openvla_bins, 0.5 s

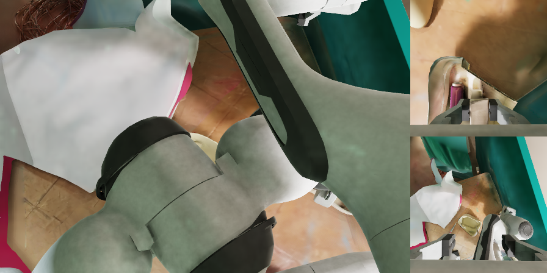R 97 -170 666, 0 37 93, 99 13 -5, 64. L 278 73 1051, -1 38 92, 44 -83 35, 24. Camera 1053, 0 -37 -93

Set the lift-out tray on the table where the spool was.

128 128 128 128 128 128 216 130 131 137 128 128 128 36
